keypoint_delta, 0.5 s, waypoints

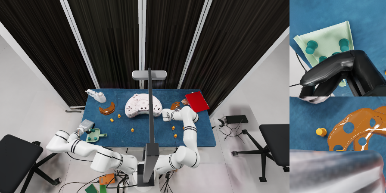R 316 1222 623, -22 98 1, 64 13 76, 37, tips -15 92 121, -29 123 142, -35 81 101, -52 80 94, -58 82 63. L -424 1214 479, 24 97 -9, 36 -1 93, 17, tips 8 94 118, 24 110 143, 29 81 92, 42 77 76, 60 72 74. Camera 1278, 2 83 56, 100 -2 0

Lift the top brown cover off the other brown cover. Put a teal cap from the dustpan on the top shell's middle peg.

R364507353510504532491498489 L662443593494499480501500513
